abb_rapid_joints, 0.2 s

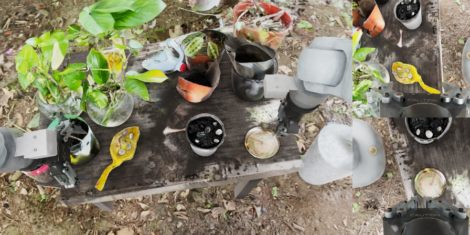R joints -97 -68 44 100 75 -21 -46, 453 -226 185, 0 0 -100, 99 -11 0, 14. L joints 147 1 -130 -125 -24 41 68, 377 259 247, 30 -29 -91, -95 -14 -27, 101. Camera 144 27 882, 46 3 -89, 0 -100 -3
T_ROB_R: MoveAbsJ [-97.0,-68.1,44.5,100.2,74.8,-20.7,-45.6], vmax, fine, tool0;
T_ROB_R: g_MoveTo 14.1;
T_ROB_L: MoveAbsJ [147.2,1.0,-130.2,-125.4,-23.5,40.7,68.1], vmax, fine, tool0;
T_ROB_L: g_MoveTo 101.0;

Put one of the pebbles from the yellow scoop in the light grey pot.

T_ROB_R: MoveAbsJ [-96.4,-67.3,43.6,100.4,74.1,-20.1,-45.9], vmax, fine, tool0;
T_ROB_L: MoveAbsJ [146.6,2.9,-130.4,-125.9,-21.8,41.4,69.9], vmax, fine, tool0;
